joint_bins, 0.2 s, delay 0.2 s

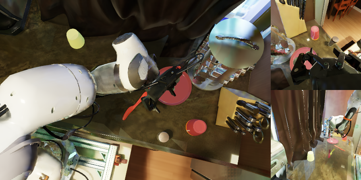R joints -13 4 -26 -139 -59 131 -54, 296 -408 146, -36 -56 -74, -85 52 2, 88. Camera 146 -314 1024, 20 4 -98, 22 -98 0

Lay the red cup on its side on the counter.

125 134 124 129 107 136 137 255
